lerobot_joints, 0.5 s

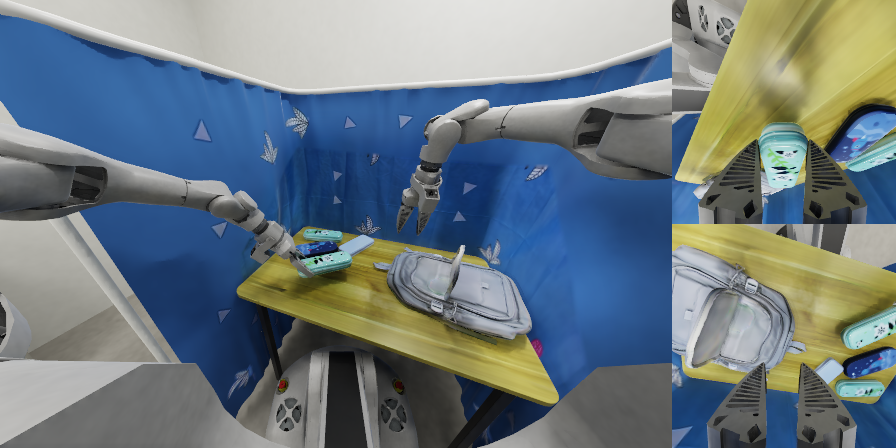R joints 26 -42 -110 -66 -7 59 68, 370 -246 237, 22 1 -98, 12 99 3, 60. L joints -21 51 130 -88 112 -18 35, 341 134 87, 21 -53 -82, 94 35 1, 83. Base. Camera -240 23 576, 89 0 -46, 0 -100 0
{"right_j1.pos": 25.7, "right_j2.pos": -41.6, "right_j3.pos": -109.9, "right_j4.pos": -65.6, "right_j5.pos": -7.4, "right_j6.pos": 58.9, "right_j7.pos": 67.9, "right_grip.pos": 50, "left_j1.pos": -20.9, "left_j2.pos": 51.2, "left_j3.pos": 130.0, "left_j4.pos": -88.2, "left_j5.pos": 111.6, "left_j6.pos": -17.6, "left_j7.pos": 35.4, "left_grip.pos": 69, "forward.pos": 0.0, "left.pos": 0.0, "turn_left.pos": 0.0}

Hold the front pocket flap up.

{"right_j1.pos": 25.7, "right_j2.pos": -41.6, "right_j3.pos": -109.9, "right_j4.pos": -65.6, "right_j5.pos": -7.4, "right_j6.pos": 58.9, "right_j7.pos": 67.9, "right_grip.pos": 50, "left_j1.pos": -21.0, "left_j2.pos": 51.3, "left_j3.pos": 130.1, "left_j4.pos": -88.3, "left_j5.pos": 111.4, "left_j6.pos": -17.7, "left_j7.pos": 35.4, "left_grip.pos": 50, "forward.pos": 6.5, "left.pos": -2.0, "turn_left.pos": -1.1}
